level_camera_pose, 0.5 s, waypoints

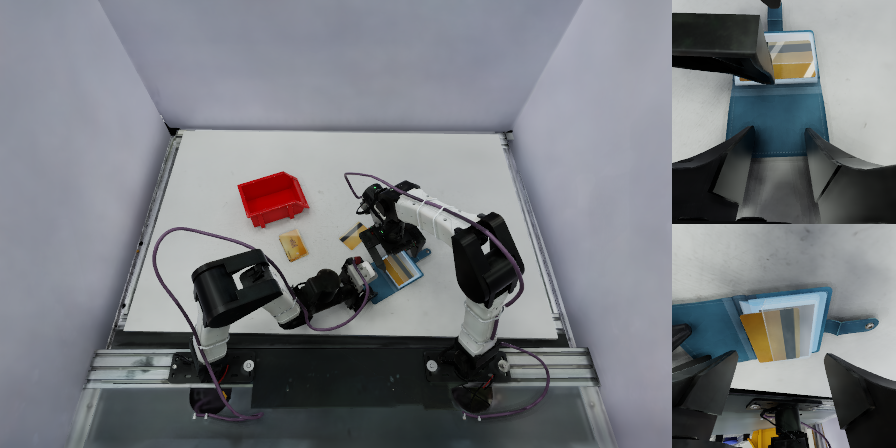R 164 900 429, 10 99 3, 89 -11 44, 88. L 87 927 368, 83 32 46, 48 0 -88, 50. Camera 946, 0 86 51, 100 0 0
R541725357510599503589489544088 L522732342583532546548500412050

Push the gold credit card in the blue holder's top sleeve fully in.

R543727357513599505585487551088 L521734342582535545548500412050
